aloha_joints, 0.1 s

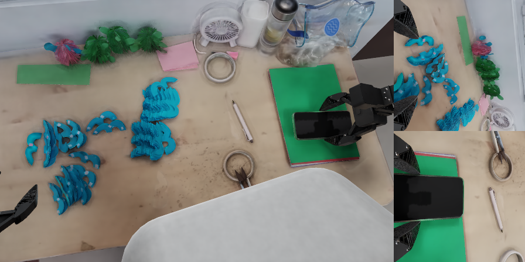R joints -6 -39 5 -79 20 -8 84, 370 -329 49, -1 49 -87, 100 0 -1, 78. L joints 37 8 48 -117 2 19 -63, 268 448 139, 75 -31 -59, -39 -92 -1, 92. Camera 151 34 920, 25 -2 -97, -6 -100 0
[0.642, 0.136, 0.830, -2.050, 0.031, 0.335, -1.103, 1.00, -0.110, -0.686, 0.083, -1.377, 0.353, -0.139, 1.466, 0.84]

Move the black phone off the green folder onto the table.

[0.642, 0.136, 0.830, -2.050, 0.031, 0.335, -1.103, 1.00, -0.018, -0.655, 0.090, -1.633, 0.385, -0.007, 1.497, 0.39]
